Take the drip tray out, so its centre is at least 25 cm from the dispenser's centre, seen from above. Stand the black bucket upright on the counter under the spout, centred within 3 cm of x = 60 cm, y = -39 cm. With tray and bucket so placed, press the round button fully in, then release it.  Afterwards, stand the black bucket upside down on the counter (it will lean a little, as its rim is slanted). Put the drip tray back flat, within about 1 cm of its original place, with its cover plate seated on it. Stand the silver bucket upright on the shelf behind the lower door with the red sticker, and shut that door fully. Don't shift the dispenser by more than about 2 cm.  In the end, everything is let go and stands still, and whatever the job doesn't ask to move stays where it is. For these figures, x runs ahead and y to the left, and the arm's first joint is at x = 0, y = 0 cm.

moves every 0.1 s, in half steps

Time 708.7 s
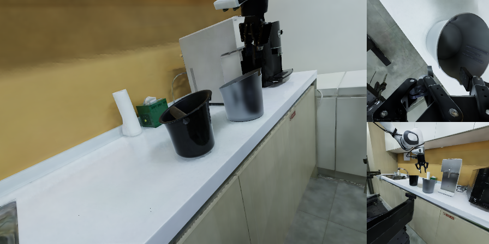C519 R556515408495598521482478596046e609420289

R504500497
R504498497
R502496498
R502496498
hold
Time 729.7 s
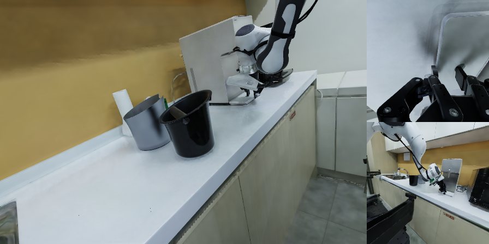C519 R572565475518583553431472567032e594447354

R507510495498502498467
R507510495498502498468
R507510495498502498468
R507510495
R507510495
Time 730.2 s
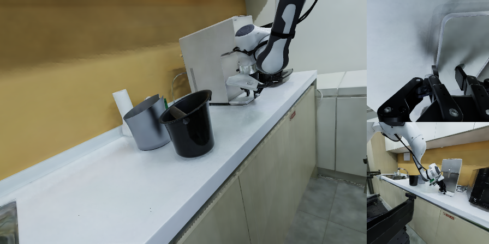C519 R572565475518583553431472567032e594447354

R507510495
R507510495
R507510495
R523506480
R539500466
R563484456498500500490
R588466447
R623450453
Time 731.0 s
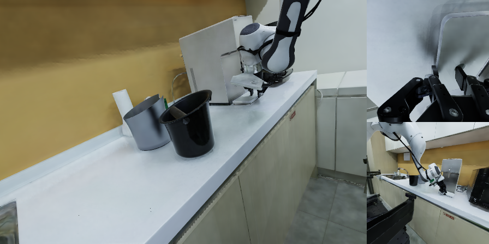C519 R579565472519583553432472568032e596445353

R634434467
R636438487
R638446501502492502490
R640460509503492504490
R639470515503492504490
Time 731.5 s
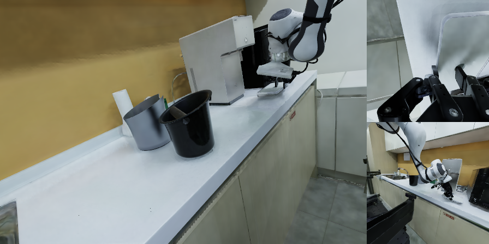C519 R609561471521584551433474570032e606441350

R615484517503492504490
R588498522503492504490
R549514523503492504490
R523526526503492504490
R501514528505492503490
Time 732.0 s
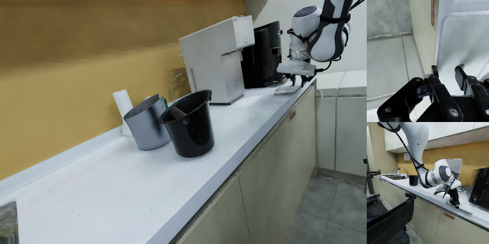C519 R627565471520584550433474570032e614442353

R494500532505492503490
R493496526504494501490
R492496522502494502490
R492496522502494502490
R492496522502494502490
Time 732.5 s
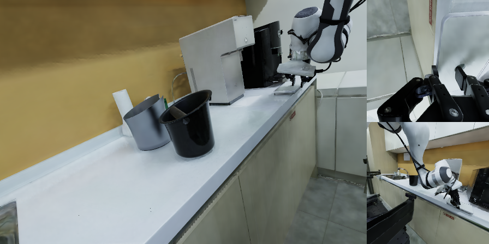C519 R627565472519584551432474569032e614443354

R491496520502494502490
R492496514
R494496509
R495496507
R497496505
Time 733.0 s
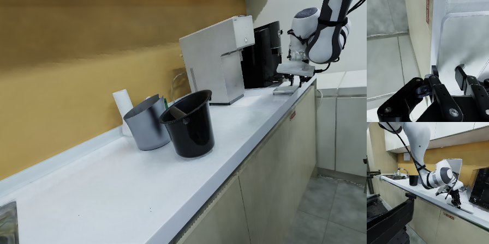C519 R626565474518584552431473567032e615444354

R497496505
R498496502
R498496500
R500496500
R500496500
R500494500500500500514
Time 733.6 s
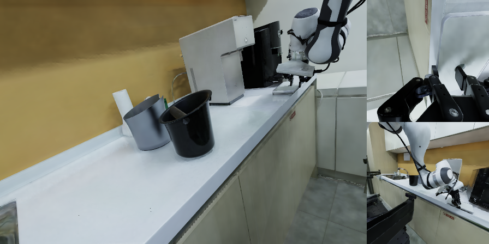C519 R626565474517584552431473567032e615444355

R500494500500500500505
R502494500500500500505
R502494500
R504496497
R501496496
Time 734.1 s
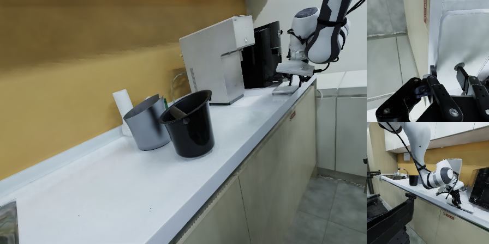C519 R626565475517583552431472567036e615444354

R501490494
R501482494
R501468486
R502454477
R505436458
R507424438
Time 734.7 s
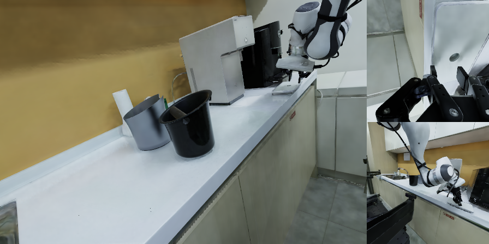C519 R626559475516582554431470566036e616441351

R474410425490494492505
R438400420483486487505
R403398416479478486507
R384400414477474486500
R383410408475470488500
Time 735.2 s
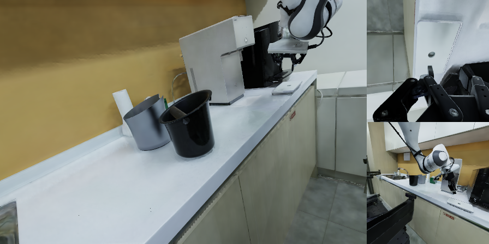C519 R610541467514585550422478558044e614431337

R389418405475470488500
R391428404475468488500
R393434404476468490500
R390442402476468492500
R386446401477466494500
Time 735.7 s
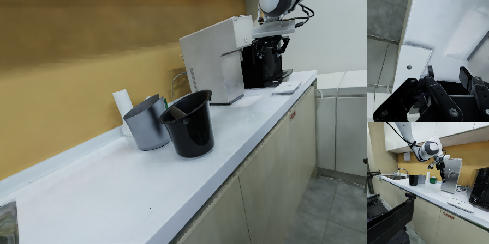C519 R586527454507591541410488542044e609424323

R384452399477466496500
R381458398477464498500
R383464396478464500500
R383468396478462502500
R385474395476462504500
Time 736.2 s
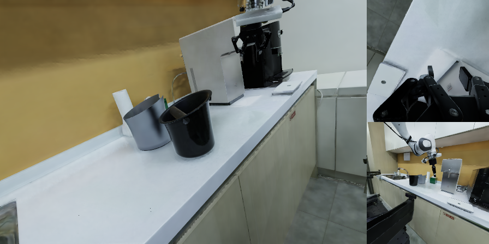C519 R561520437497596529402491519044e604422314

R387476395476462504500
R387478395477462506500
R387476395479460506500
R387478393479460508500
R388478391477460508500
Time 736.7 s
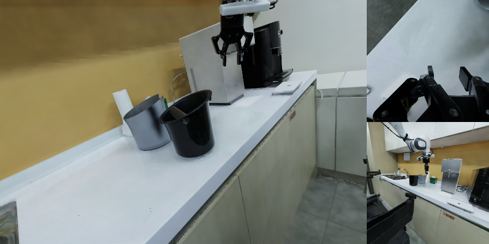C519 R540518420486598515401487496044e602421309

R390480390477458510500
R390478390478458512500
R390480390478458512500
R390482390476458513500
R425486424483470507500
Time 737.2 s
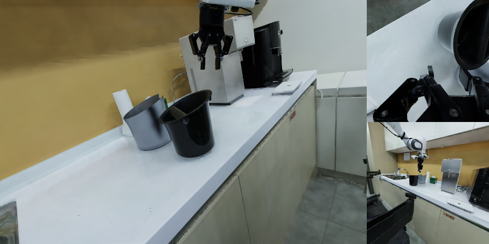C519 R516515397476597496408475469044e600421307

R460492459489484504500
R488498488492494501500
R500500500494498499500
R502500502494500499500
R502498502493502497500
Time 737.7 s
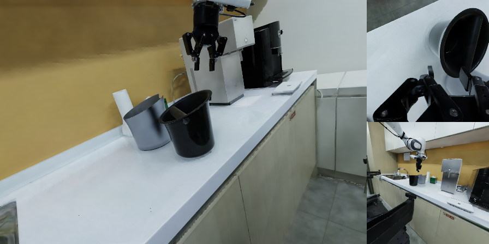C519 R512515394474596492410473465044e600421307

hold
hold
hold
hold
hold
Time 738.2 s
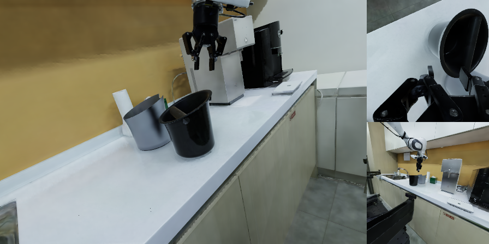C519 R512514394475596489410472465044e600421309

hold
hold
R504500501
R505500503
R504500501
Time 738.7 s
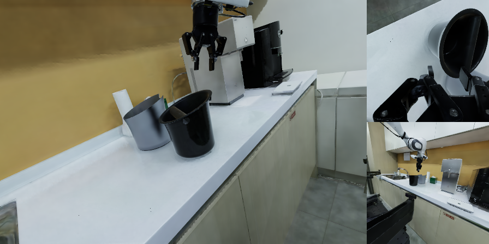C519 R512514394475596489410473466044e599421309

hold
hold
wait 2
R499524482502502502500
R498548466502506502500
R498564456502508502500
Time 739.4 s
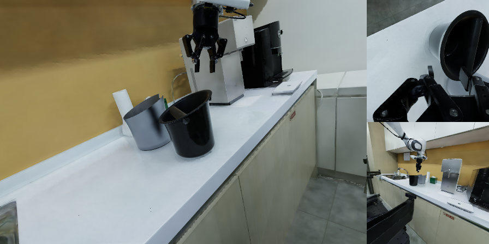C519 R512516393476596489409474467044e599421309

R496574454502508502500
R494570458503508504500
R496552468503508506500
R494546479503508506500
R492540487503506506500
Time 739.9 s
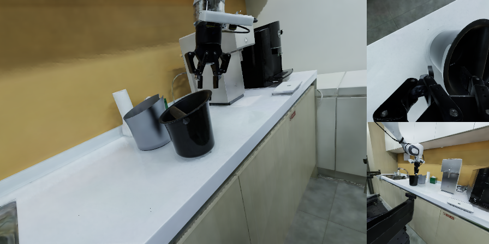C519 R512528386477597490408475469044e599421308

R490538490503506506500
R488530492503504506500
R489528494503504506500
R489528496503504506500
R487528498501504506500
